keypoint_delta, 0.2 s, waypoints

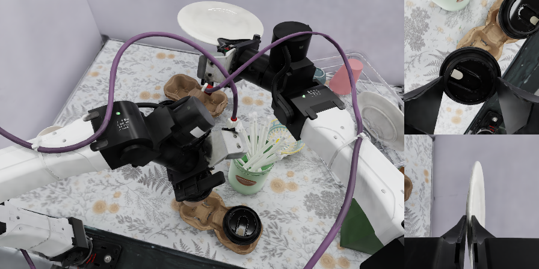R 36 396 468, -74 14 65, 13 -93 35, 5. L -16 547 228, 50 86 12, 23 0 -97, 70. Camera 750, 0 85 52, 100 0 0

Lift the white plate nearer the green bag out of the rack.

R482500510508495509504502502 L504510496502494492516498485
